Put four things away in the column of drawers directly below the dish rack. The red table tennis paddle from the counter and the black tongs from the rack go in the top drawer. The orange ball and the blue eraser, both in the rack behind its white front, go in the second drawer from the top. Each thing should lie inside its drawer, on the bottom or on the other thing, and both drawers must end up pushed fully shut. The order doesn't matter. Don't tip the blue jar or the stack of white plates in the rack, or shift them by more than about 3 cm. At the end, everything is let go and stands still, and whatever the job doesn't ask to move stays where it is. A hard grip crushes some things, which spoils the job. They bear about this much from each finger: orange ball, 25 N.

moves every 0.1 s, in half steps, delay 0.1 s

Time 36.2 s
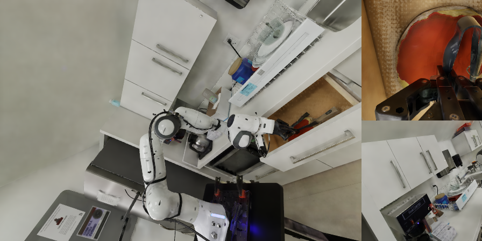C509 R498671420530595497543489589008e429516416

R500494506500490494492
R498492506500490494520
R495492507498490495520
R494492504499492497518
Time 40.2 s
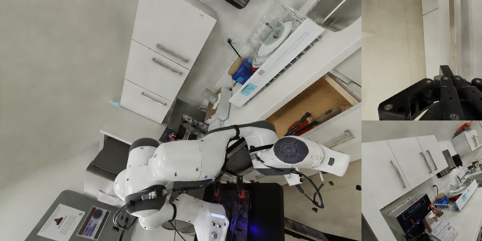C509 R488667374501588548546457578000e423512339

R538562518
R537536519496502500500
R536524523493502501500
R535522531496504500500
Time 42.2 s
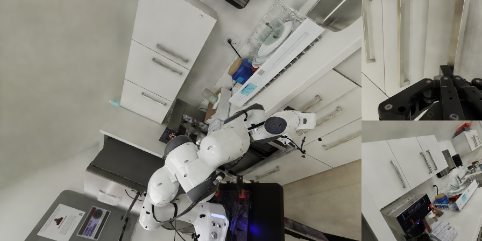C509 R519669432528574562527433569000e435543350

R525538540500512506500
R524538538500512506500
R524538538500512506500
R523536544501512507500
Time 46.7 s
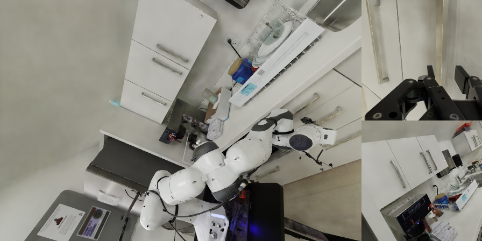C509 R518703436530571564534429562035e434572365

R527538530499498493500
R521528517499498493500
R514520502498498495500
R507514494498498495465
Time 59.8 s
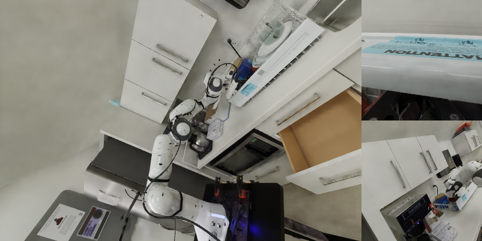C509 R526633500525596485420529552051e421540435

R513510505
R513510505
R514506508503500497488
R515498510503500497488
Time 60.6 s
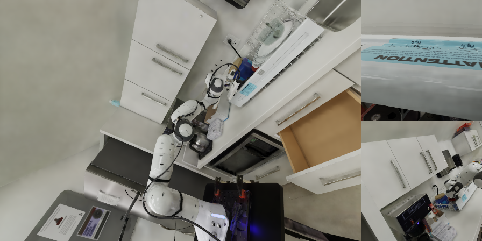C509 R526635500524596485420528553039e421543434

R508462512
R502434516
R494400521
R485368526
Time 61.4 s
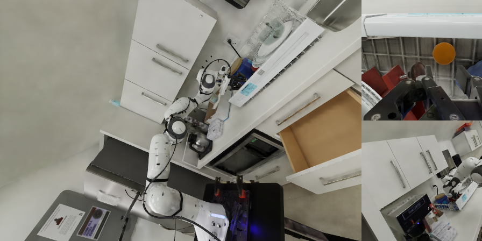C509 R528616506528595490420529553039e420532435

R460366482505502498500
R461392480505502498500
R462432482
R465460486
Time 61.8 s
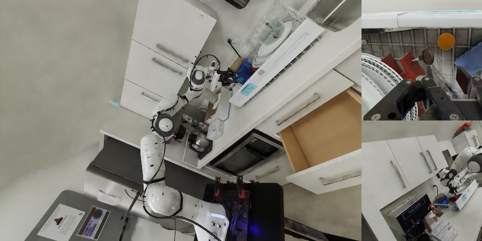C509 R527599505530595493421529555039e417517433

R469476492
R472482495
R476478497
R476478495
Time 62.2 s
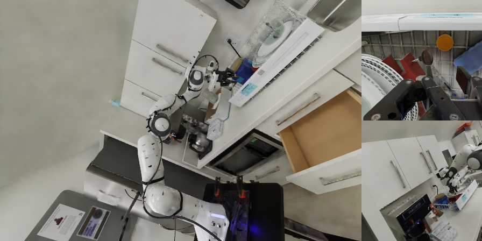C509 R525597505530595494421528555039e415512432

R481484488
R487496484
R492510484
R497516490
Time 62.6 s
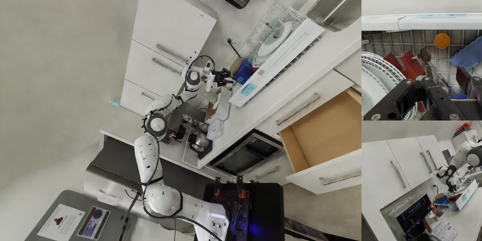C509 R523593505530595493422529555039e413508432

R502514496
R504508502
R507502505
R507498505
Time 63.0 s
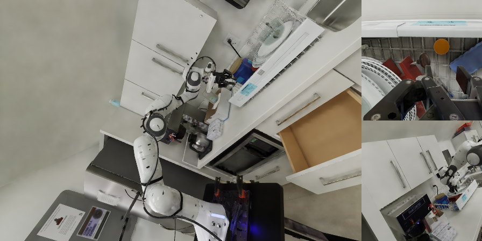C509 R522595503529595492421529555039e413507431

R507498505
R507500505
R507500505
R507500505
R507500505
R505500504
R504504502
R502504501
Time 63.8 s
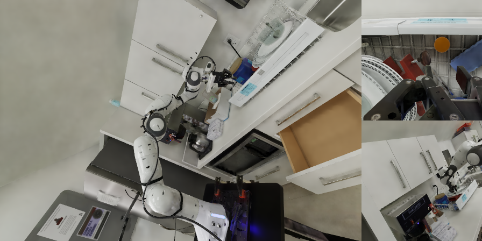C509 R522594504530595493422529555039e413508431

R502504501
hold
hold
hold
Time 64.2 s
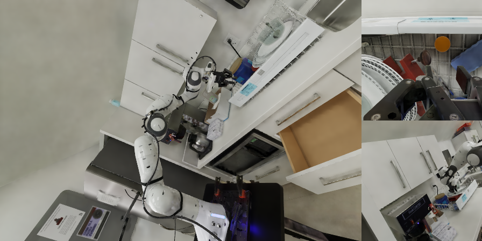C509 R523595504530595493422529555039e414508432

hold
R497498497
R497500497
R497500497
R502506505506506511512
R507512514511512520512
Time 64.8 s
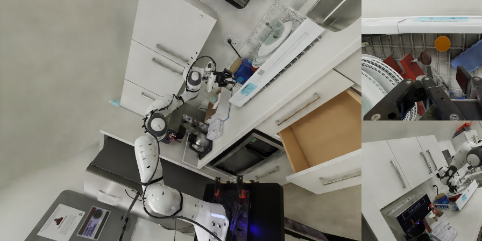C509 R523595504530595493422528555041e414509432

R515534517514514519509
R521556517514512514500
R522578515511506509500
R517588516509502506500
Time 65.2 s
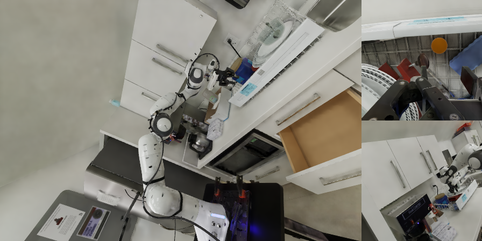C509 R524599504522597495423520561051e418516431

R515588517507500503500
R516582519506498500500
R520580521507498499500
R522578520508498497500
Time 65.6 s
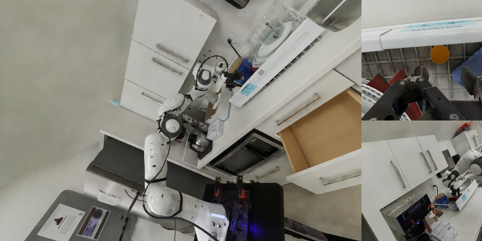C509 R525612503519598494424518562051e421525432

R522580520510498497500
R523580518510498497500
R520570519510498497500
R518558518509498495500
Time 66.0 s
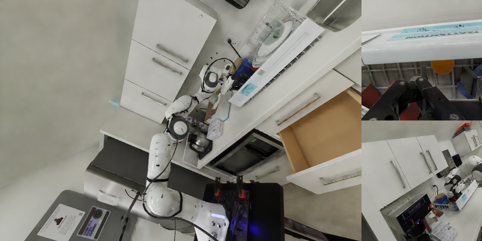C509 R527623502518598494424518563051e423535432

R514546519509496495500
R508540518508496497500
R505534515507496499500
R503530514505496498500
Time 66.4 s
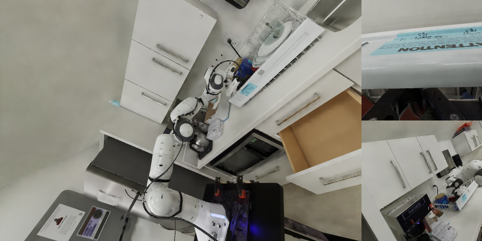C509 R528631501519598495424518563051e423542431

R503522514505496498500
R504514517505496498500
R503506519508496497500
R505502519508496497500e499504502
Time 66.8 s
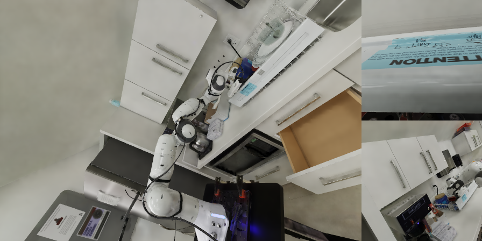C509 R528634501519598495424518563051e424544431

R504502517505496498500e499502502
R500502515505496498500
R501502513504496500488
R501504509503496499488
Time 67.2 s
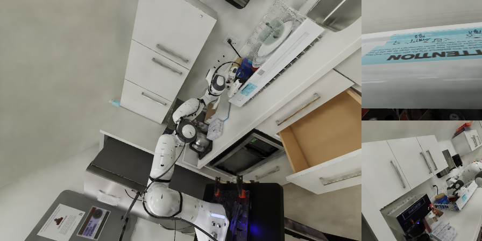C509 R529634502519598496424517563049e424545431

R498502504500498500492
R501502503
hold
Re499500502
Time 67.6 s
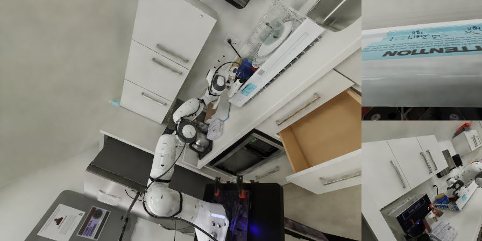C509 R529634503519598498424516562039e424545431

Re499496502
R497500497e499492502
R495500496e499488502
R496500494
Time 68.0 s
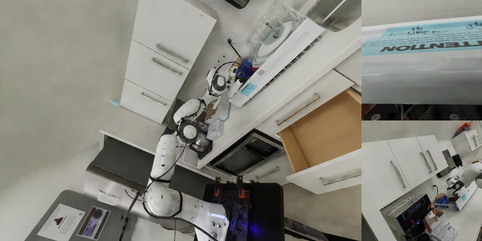C509 R529634504520598498423517562039e423547431

R496500494
R498500495e499486502
R497500497
Re500486500
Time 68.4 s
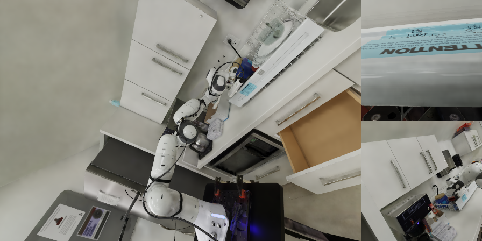C509 R529634503520598497423517562039e423547431

hold
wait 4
R496472500
R491444501
R486410503
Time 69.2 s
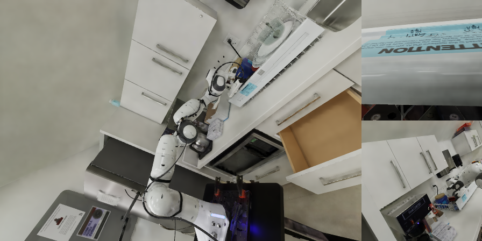C509 R528634504520598497423517562039e423545432

R481380503
R476364501503502499500
R471358497
R468360489502502501500
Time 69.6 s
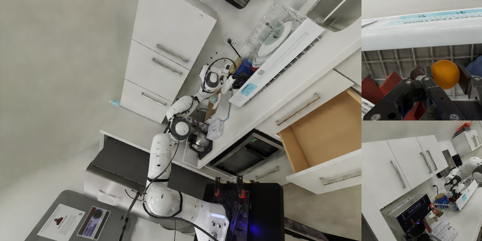C509 R529619506521598499423517562039e422534432

R470362484502502501500
R470388479
R472414478499502502500
R475450481
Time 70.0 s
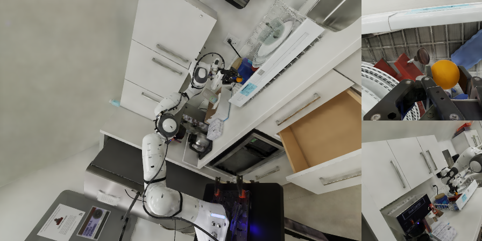C509 R528600506522598501424516563039e420519430

R478478485
R481494488
R485498490
R489494491
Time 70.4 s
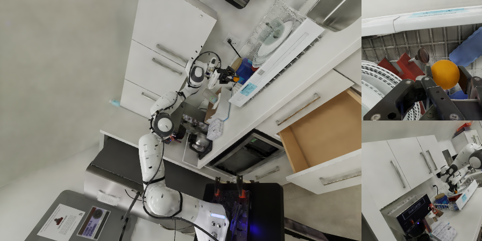C509 R526596505521598501424516563039e419515429

R490490492
R492488493
R495490496
R499496497
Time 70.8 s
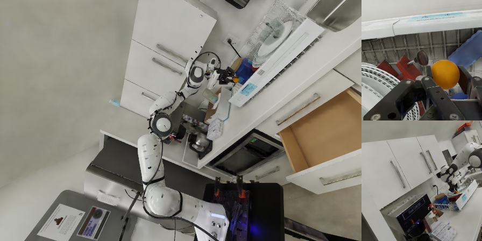C509 R525596504520598500423516562039e418513429

R500500500
R504504502
R506504502
R506504502
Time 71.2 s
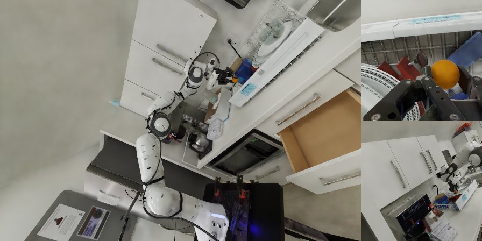C509 R524595503520598500424516563039e418511429

R506502502
R506500502
R504500502
R504500502
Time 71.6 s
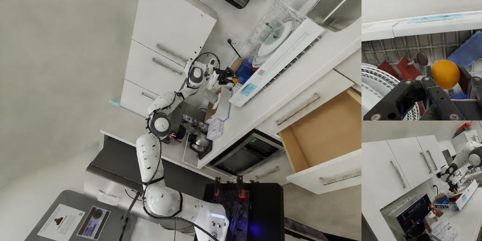C509 R524595503521598500424516563039e418511429

R504500502
R504500502
R504500502
R504500502
R504500502
R504500502
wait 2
R489500480500498500500
R473498455501496503500
R452498422500492504500
R431492394499490508500
R411488363499486513500
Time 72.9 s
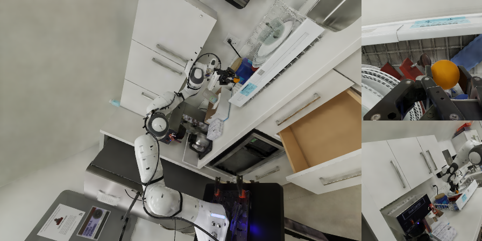C509 R524596500522598501424517563039e417507427

R398488342498484514500
R394502321500482515500
R390516309502482516500
R400536306504482517500
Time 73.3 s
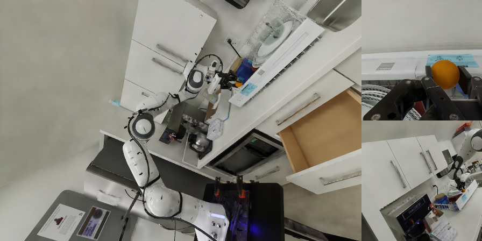C509 R518596479519598499421515559039e412492418

R411550311507484516500
R423560318507484514500
R433564324508484512500
R440574335506484511500
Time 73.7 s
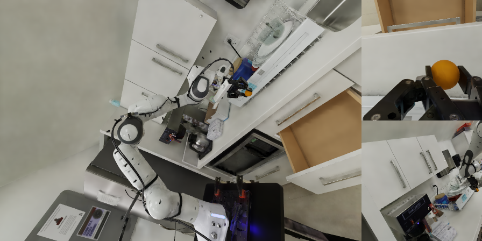C509 R512605450513599499417511555039e410483406

R445580344506486511500
R452600364507486509500
R458616379509486510500
R470644410508486507500
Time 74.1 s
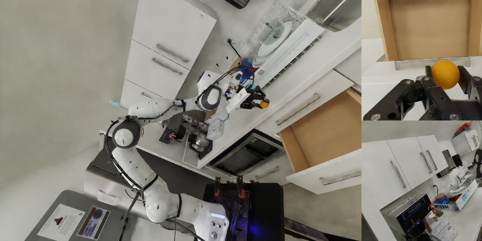C509 R508618424508600499415508552039e413483399

R478666433508488507500
R486684464509488506500
R492694488509490506500
R504696506509490506500
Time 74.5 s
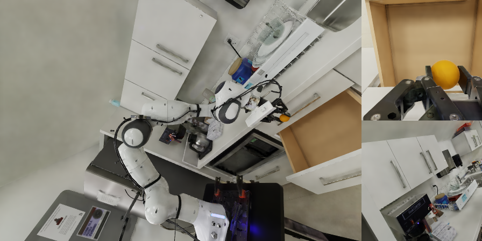C509 R505641411505600499413504548039e423493395

R513698516507492503500
R520698521507492503500
R521700522507494503500
R523702522508494501500
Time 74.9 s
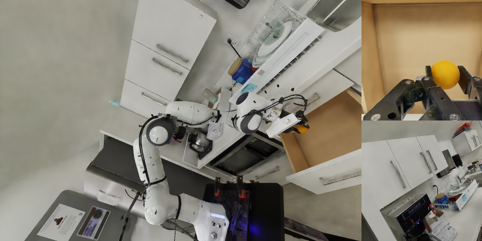C509 R504669410502600499411502546039e434513397

R524704521508496501500
R524704521509496499500
R524704521509496499500
R524686521510496497500
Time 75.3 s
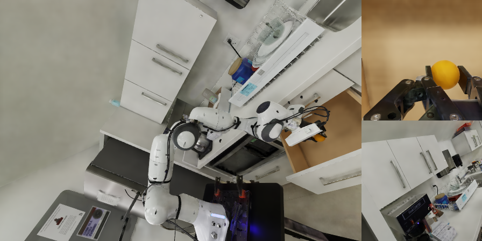C509 R504697411500600499410501545039e439539398

R525670519510498497500
R523634518510498497500
R522604515509498499500
R519578512508498501500
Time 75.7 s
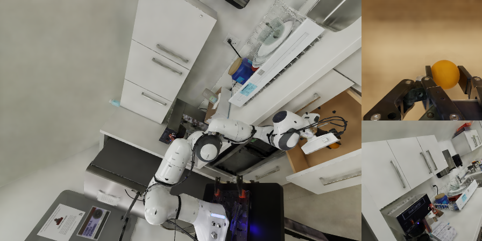C509 R505720412502600500410502544039e437563398

R518562509508500501500
R514540508507500503500
R510526506507500503500
R508514507507500503500
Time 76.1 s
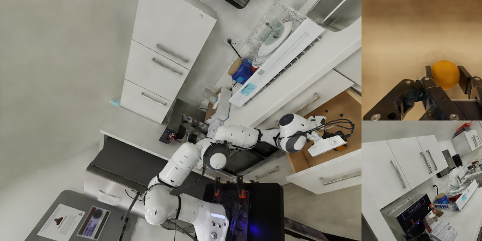C509 R506728412503600500410502544039e433575397

R504506506507500503500
R501504507507500505515
R498502506507500505514
R497502503505498504511
